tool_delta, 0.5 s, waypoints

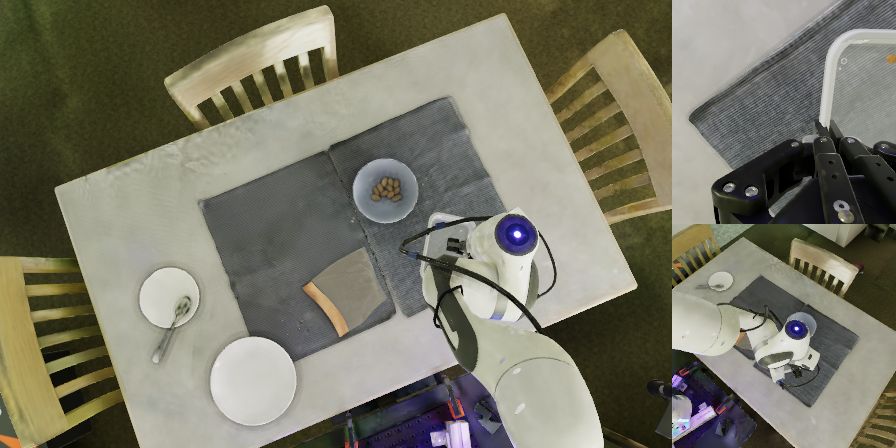R 290 1194 108, 2 100 0, -98 2 20, 5. Camera 1294, 0 99 14, 100 0 0

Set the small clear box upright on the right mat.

R485500552497501494495
